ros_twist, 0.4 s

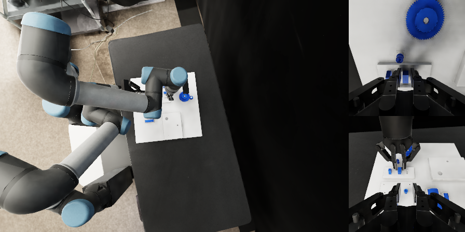R 393 214 125, 70 -10 -70, -15 -99 0, 24. L 522 221 40, -20 4 -98, -15 -99 -1, 20. Camera 500 -19 1081, 2 9 -100, 97 -25 0

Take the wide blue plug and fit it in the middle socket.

right_twist: {linear: {x: 0.000, y: 0.000, z: 0.000}, angular: {x: 0.00, y: 0.00, z: 0.00}}
right_gripper: {position: 0.024}
left_twist: {linear: {x: -0.002, y: -0.001, z: 0.040}, angular: {x: -0.01, y: -0.02, z: 0.00}}
left_gripper: {position: 0.026}
